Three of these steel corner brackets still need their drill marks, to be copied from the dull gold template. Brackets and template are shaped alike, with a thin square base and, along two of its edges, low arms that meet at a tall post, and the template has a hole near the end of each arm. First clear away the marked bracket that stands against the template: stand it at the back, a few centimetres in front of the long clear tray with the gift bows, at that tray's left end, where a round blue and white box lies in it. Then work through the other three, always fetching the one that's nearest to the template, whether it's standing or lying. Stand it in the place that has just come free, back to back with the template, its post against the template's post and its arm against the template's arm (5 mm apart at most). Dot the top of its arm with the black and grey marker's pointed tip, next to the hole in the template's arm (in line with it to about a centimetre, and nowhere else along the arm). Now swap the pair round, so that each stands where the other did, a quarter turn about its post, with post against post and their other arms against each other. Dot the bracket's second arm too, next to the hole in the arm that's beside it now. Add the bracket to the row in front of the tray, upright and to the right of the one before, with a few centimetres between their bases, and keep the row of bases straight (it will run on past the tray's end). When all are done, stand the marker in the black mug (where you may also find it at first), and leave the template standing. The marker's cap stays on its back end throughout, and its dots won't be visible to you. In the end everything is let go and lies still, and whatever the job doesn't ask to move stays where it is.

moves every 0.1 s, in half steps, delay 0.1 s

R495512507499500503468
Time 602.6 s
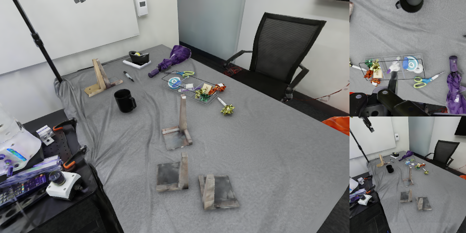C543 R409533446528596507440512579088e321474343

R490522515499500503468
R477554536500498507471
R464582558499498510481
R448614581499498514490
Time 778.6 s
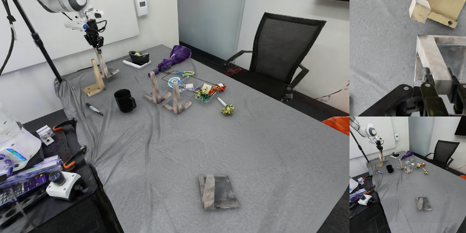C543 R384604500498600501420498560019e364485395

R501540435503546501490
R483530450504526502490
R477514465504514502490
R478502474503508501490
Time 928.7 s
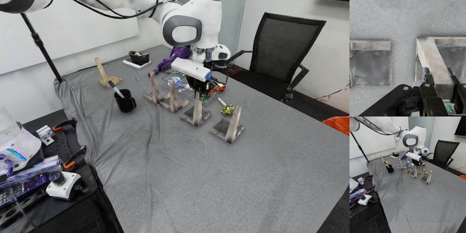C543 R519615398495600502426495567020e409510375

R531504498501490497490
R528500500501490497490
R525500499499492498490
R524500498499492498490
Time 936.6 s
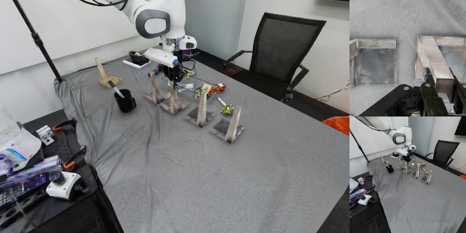C543 R493614422495600501424496565019e395496380

R512504497
R507502496
R501500495
R498498497
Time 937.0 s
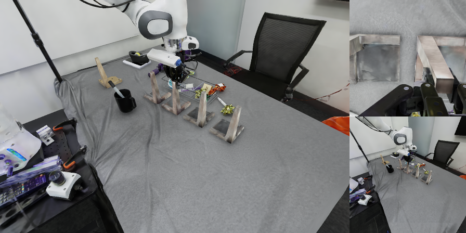C543 R495614422496600500423497563019e396497381

R498498497
R496498498
R496498498
R495498499
R496498500
R496498500
R496498500500500500537
R496498500500500500537
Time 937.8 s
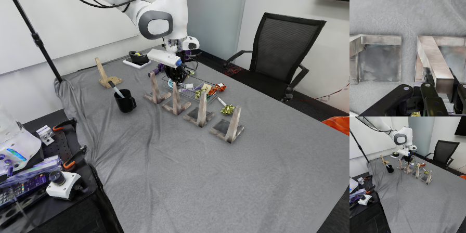C543 R495614422496600500423497564019e396497381

R496498500500500500537
R495502499499500503528
R491510496499500503519
R491514496499500503509
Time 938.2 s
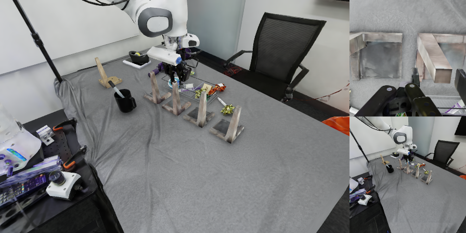C543 R495612422497600500423497564055e396497381

R495514499
R495514499
R497510499
R500508500
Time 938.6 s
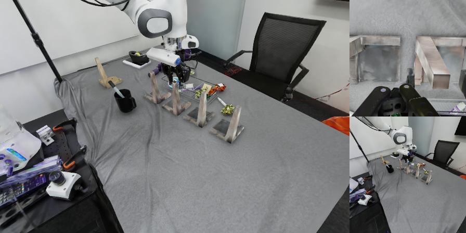C543 R494614421496600500423497564055e396497381

R504504502
R504502502
R504500502
R505488501
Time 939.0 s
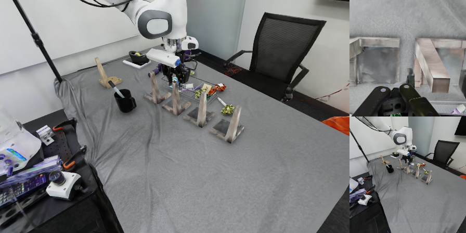C543 R494614421495600500423497563055e395496380

R505476501
R504440502
R503404501
R488364491500500500533
R475338480498500501533
R459324468498500501530
